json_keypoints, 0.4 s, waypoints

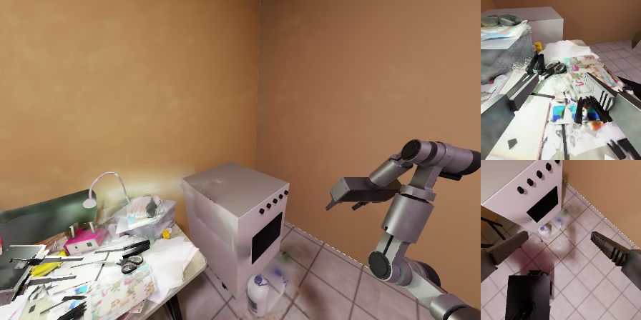R 597 -381 274, 50 0 -87, -1 -100 -1, 92. L 497 555 124, 44 -75 -50, -86 -50 0, 64. Base. Head 0 21. Camera 132 -1 640, 94 -1 -35, -1 -100 -1
{"right": {"points": [537.2, -380.8, 377.5, 597.6, -324.6, 274.0, 597.0, -436.6, 273.4]}, "left": {"points": [444.6, 644.9, 183.6, 460.5, 533.8, 123.7, 533.1, 576.2, 123.4]}, "base": [0.0, 0.0, 0.000], "head": [0.000, 0.363]}

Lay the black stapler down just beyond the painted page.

{"right": {"points": [536.5, -380.4, 377.1, 597.4, -323.8, 274.0, 596.6, -435.8, 272.9]}, "left": {"points": [444.9, 645.0, 183.6, 461.3, 534.6, 123.5, 532.2, 575.4, 123.6]}, "base": [18.2, 5.3, -0.039]}
